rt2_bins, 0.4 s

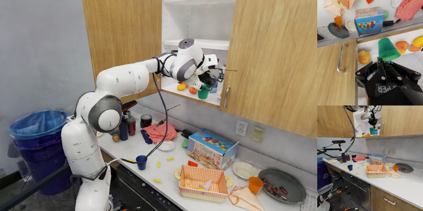R 689 112 619, 69 18 -71, -12 98 14, 3. Camera -51 -567 938, 47 78 -42, 86 -52 0

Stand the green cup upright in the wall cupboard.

0 146 134 121 129 128 129 255
